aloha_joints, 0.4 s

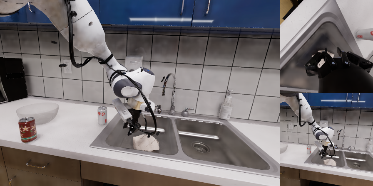R joints -4 38 -22 -104 49 136 -15, 621 -218 33, 21 26 -94, 67 66 33, 48. Camera 27 -340 384, 97 11 -23, 13 -99 6
[-0.062, 0.664, -0.392, -1.820, 0.852, 2.366, -0.265, 0.54]

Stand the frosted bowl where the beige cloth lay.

[0.096, 0.524, -0.422, -2.008, 0.807, 2.493, -0.107, 0.55]
